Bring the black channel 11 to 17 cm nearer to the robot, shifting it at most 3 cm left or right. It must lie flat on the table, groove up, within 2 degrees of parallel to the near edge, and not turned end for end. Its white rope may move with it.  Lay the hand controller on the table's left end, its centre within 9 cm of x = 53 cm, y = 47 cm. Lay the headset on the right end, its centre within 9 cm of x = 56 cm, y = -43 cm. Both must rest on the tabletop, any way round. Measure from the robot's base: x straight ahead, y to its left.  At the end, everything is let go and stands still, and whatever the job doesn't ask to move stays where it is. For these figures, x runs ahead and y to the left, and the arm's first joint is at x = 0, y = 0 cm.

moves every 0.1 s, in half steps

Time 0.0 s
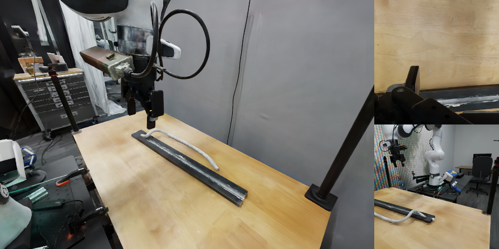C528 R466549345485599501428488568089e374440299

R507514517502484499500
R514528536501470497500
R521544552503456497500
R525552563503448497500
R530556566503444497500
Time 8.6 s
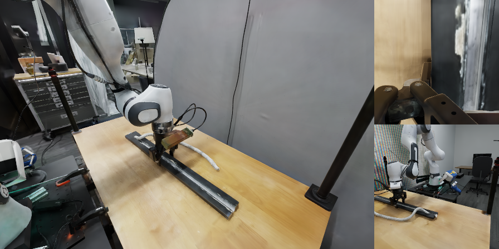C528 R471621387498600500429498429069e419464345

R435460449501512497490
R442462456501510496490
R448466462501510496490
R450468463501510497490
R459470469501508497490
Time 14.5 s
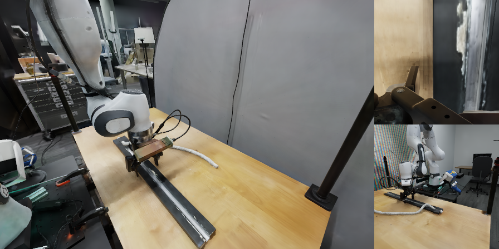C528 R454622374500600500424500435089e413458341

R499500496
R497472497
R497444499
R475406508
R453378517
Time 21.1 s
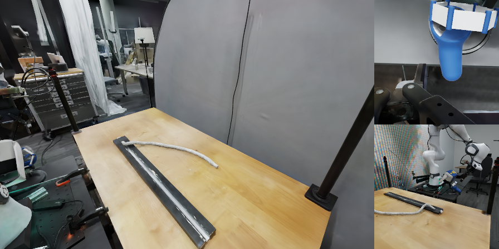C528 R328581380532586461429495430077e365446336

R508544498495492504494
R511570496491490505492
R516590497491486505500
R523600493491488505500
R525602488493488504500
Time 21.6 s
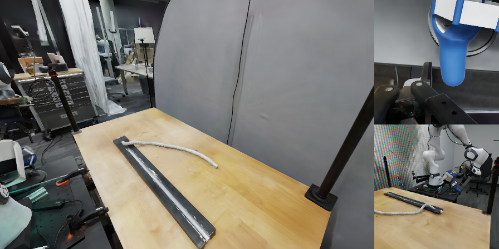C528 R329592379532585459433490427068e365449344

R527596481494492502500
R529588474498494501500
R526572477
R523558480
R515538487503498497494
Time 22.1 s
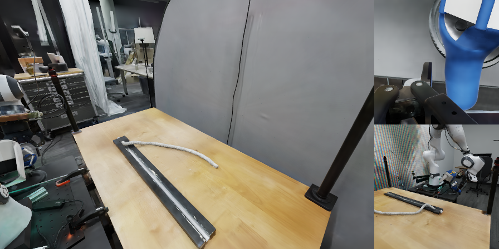C528 R333605375531584456434486426067e367454353

R511524494505498496494
R508516498505496496460
R506512500505496496460
R506512500505498496460
R506512500505498496460
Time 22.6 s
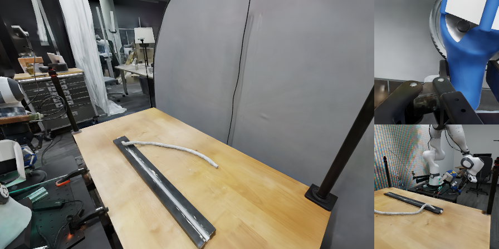C528 R334606374532585457435487426036e367455354

R506510498506498498461
R506508498504498499467
R506510498502500499468
R506510498502500499468
R506510498
R506510498
R506510498
R506510498
R503488503
R501468508
R507436527
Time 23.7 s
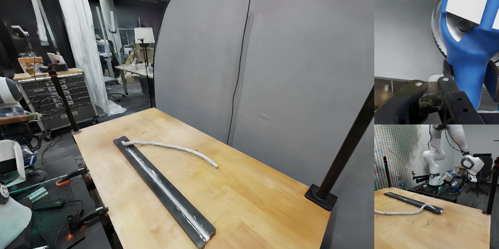C528 R334606375533585459435489425033e366454352

R512404542
R520384555
R523374560
R519404540
R510436518495498504490
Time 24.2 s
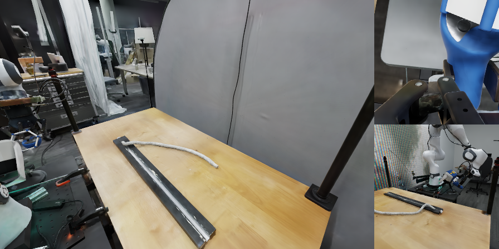C528 R337591385534586461435492425033e367449344

R503464497493498504490
R498478488490500503490
R498480488492500502490
R498480488492500502490
R500482494494500502490
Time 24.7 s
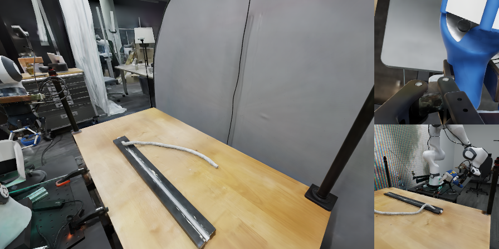C528 R337589384533585460435490425033e367448343

R500484500
R501490502
R499494503
hold
hold
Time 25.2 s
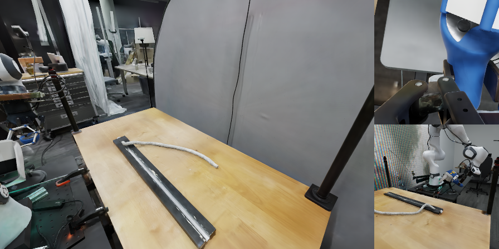C528 R337587385533585459435489425033e368448342

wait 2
R514500518504510501490
R529498539506522500490
R544496559513534500490
R553496573515542500490
R553498580516546499490
R549500581518546498490
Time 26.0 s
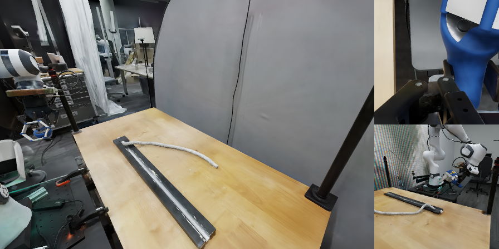C528 R346585395524587458421492439033e371448342

R547502581518546498490
R545506580518546498490
R545508580518546498490
R545512582518546498490
R546516584516546499490
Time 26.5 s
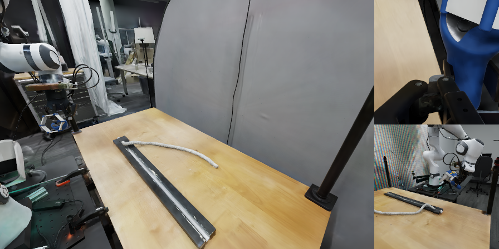C528 R357582409514591462408499462033e375448343

R546520584516546499490
R545526586515546500490
R545528588515544500490
R545532588513544500490
R545534588513542500490
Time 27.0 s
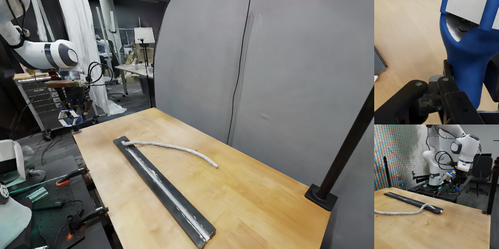C528 R367582423506595468401501486033e380451347

R548538590512542498490
R548540590512540498490
R546544590512538498490
R546546590512538498490
R548550590510538499490
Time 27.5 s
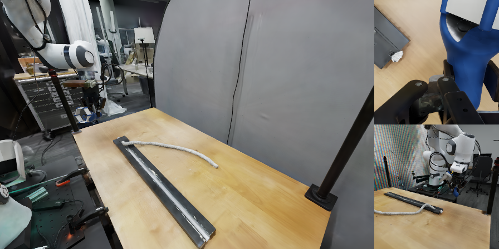C528 R376584436500597474400502506033e384455353

R548552590510536499490
R548554592510536499490
R550556591510536499490
R550558591510536499490
R550558591510534499490
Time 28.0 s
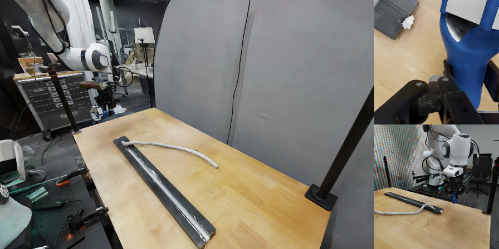C528 R387588452495598482404501528033e388462361

R550560591510534499490
R550560591510534499490
R552564588510534499490
R552566588508534499490
R550576585508530498490
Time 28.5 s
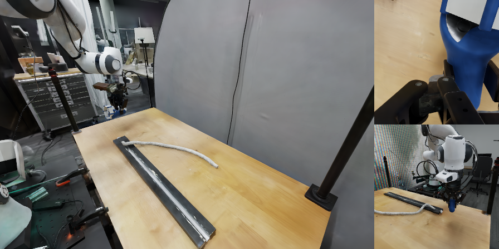C528 R396593466492599489411498545033e392471368

R548584583508528498490
R540598573506522498490
R530604562503516497490
R522596548501512497490
R517590539501508497490
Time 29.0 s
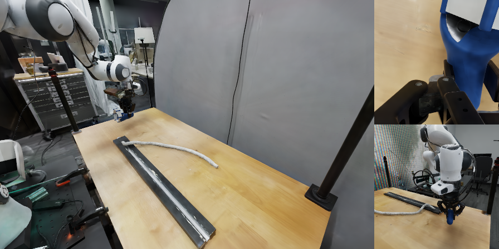C528 R402603476491599492415496553033e395482375

R514580531501506496490
R512572525501506496490
R511566522501506496490
R510562518500504494490
R509554514500504494490
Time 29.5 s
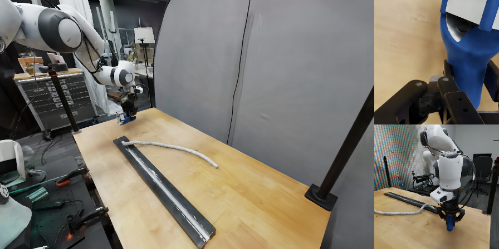C528 R404609479490599493416495554033e396489378

R506554511500504494490
R504554507500504494490
R506556504500504494490
R506558504500504494490
R505554503500504494490
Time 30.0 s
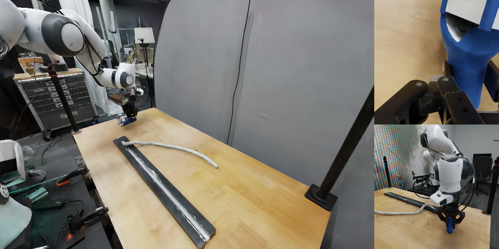C528 R404613480490599493416495554033e396491380

R505548503500502494490
R505542503500502494490
R506538504500502494490
R505538503500502494490
R505538503500502494490
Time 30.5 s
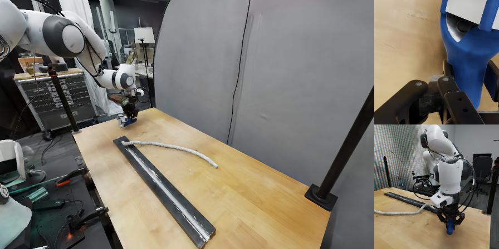C528 R404614480490599493416496554033e396492380

R503536501500502494490
R503526501
R503512501
R504508499
R504508499
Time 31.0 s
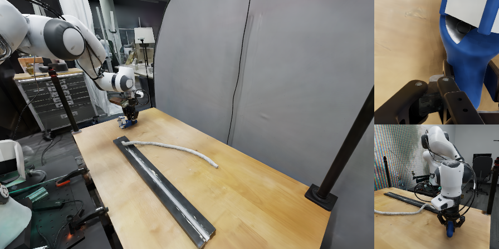C528 R404617480492599493417497555033e394494381

R504508499
R504508499499500498530
R504508499500500500530
R504508499500500500530
R502504499500500500521
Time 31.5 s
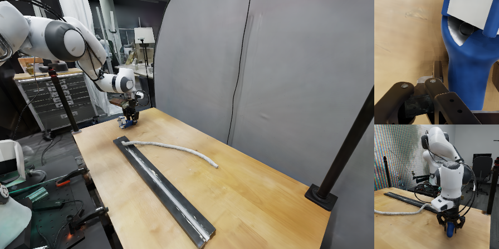C528 R404619480493599493417498555050e395495381

R502494499500500500512
R500488500
R500488500
R499490496
R498492494
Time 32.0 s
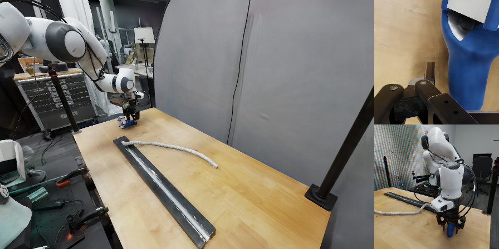C528 R405619481493600494417498555063e395496381

R498494492
R498494492
R498494492
R498494492
R497466490
R497436490
R496398487
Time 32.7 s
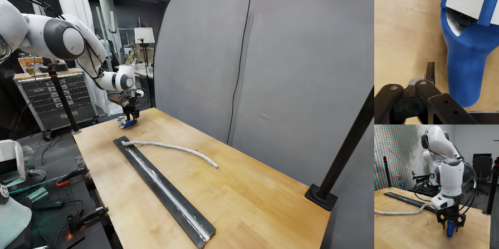C528 R405614481493600494417498555063e394493380

R494372483
R491364467496502501500
R486366450
R480394431493510504500
R474420418489516506500
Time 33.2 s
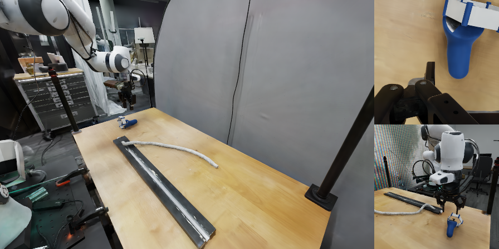C528 R404590477494599492418500557063e393478373

R467446405486522509500
R466464400484526509500
R465474398482528510500
R465476398482530508500
R464476400482530508500
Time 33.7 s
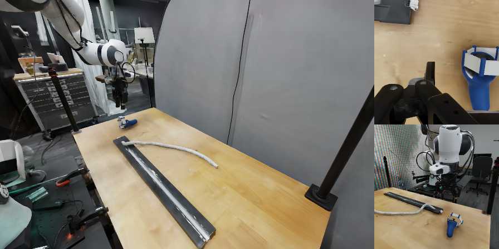C528 R400584461490598482426505567063e391467365

R464474402482532508500
R464472402482532510500
R467472404482532510500
R469472405482532510500
R469472405483532507500
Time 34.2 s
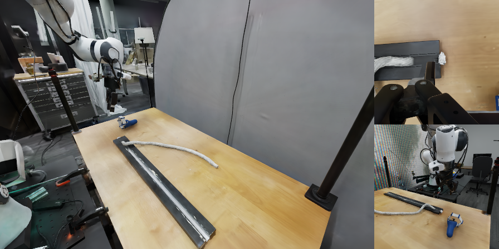C528 R394579441482594470441514580063e390459357

R468472407483532507500
R466470408483534507500
R466470408483534507500
R467470410484534509500
R467470412486534509500
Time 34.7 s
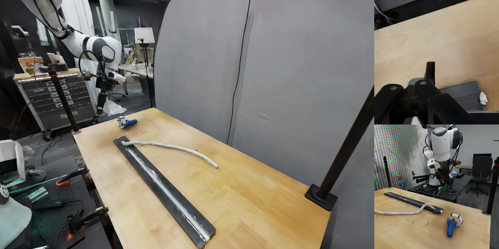C528 R390575425474589463455523586063e388453349

R466468414486534509500
R466468414485534507500
R466468414485534507500
R464468415485534507500
R465466417486534509500
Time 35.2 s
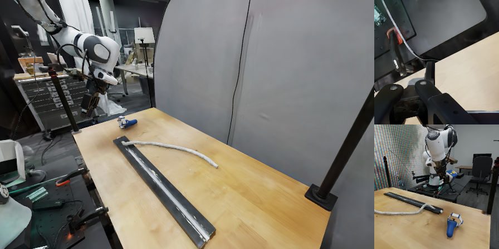C528 R384571406464583457471534590063e385447339

R465466419486534509500
R468466420486534509500
R466466421485536507500
R466466421485536507500
R465466423487536506500
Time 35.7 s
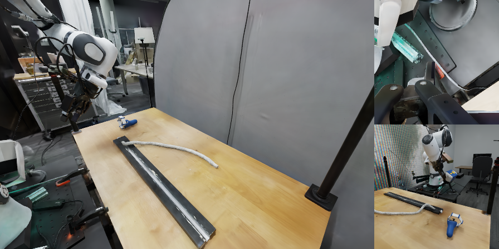C528 R379567387453575453488547587063e382443328

R465466423487536506500
R465464425487536506500
R467464424487536506500
R475470454496528506500
R477472461497526505500
